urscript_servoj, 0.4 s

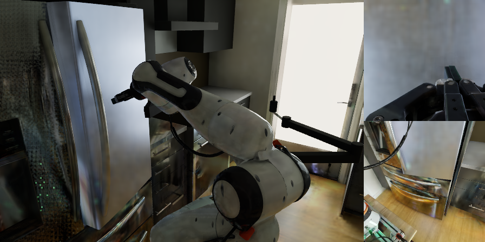R joints -8 -56 -7 -142 39 139 -51, 429 -49 526, 86 28 -42, -30 95 1, 0. Camera -406 456 789, 65 -68 -34, -72 -69 0
servoj([-0.1413, -0.9820, -0.1264, -2.4811, 0.6809, 2.4329, -0.8817])
rq_move(255)

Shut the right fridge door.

servoj([-0.1280, -0.9791, -0.1228, -2.4824, 0.6850, 2.4489, -0.8892])
